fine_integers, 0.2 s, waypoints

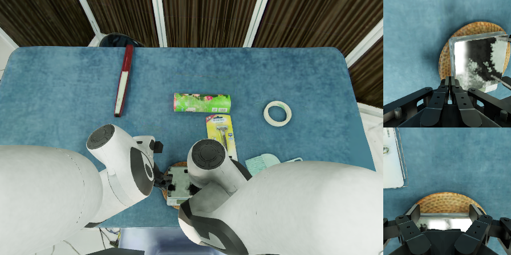R 320 -27 28, -1 -1 -100, -99 -10 1, 76. L 296 99 40, -14 -33 -93, 2 -94 34, 1. Camera 183 3 829, 38 3 -92, 10 -99 1
32009,-2675,2790,23194,-20933,19,7630,29570,9887,4034,27924,-121,-2008,127

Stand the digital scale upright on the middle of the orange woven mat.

32096,-2679,2495,23485,-20841,-94,7605,30268,9097,3840,27756,-334,-2086,32
